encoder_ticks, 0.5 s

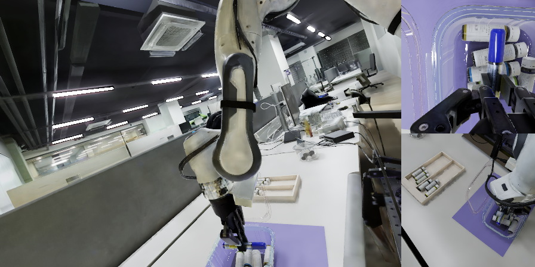R joints -4 23 21 -137 -19 156 16, 463 156 68, -2 -2 -100, -27 96 -2, 16. Camera 138 466 434, 71 -70 -6, -67 -64 -38
1999,2306,2286,491,1833,3823,2227,16

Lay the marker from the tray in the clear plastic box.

2018,2366,2261,525,1810,3861,2240,30
